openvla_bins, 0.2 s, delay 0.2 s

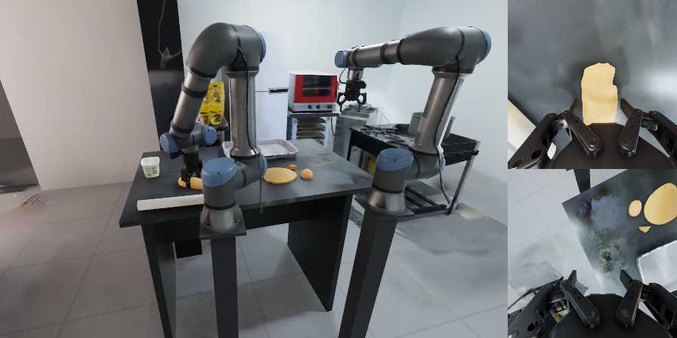R 516 -307 1380, 0 91 41, -99 -5 12, 87. L -290 72 1230, 0 92 40, 32 -38 87, 85. Camera 573, 0 -92 -40

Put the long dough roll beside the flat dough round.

128 128 128 128 128 128 254 128 128 128 128 128 128 243
